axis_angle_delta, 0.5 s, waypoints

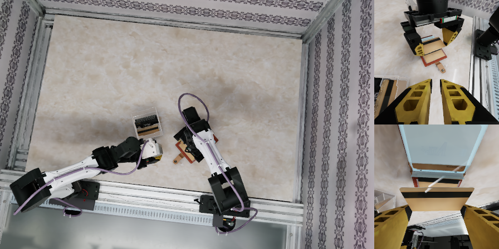R 208 -136 61, -20 18 -96, -63 -78 -2, 84. L 171 -24 109, 18 -75 -64, -94 -33 12, 14. Camera 55 -150 1451, 18 2 -98, 11 -99 0

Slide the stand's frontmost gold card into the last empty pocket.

right position: -0.3 0.0 -0.7; rotation: -0.30 0.75 -0.59 3.2; gripper: 7.9
left position: 0.7 -2.0 -3.3; rotation: 0.38 -0.92 0.12 6.4; gripper: 1.4
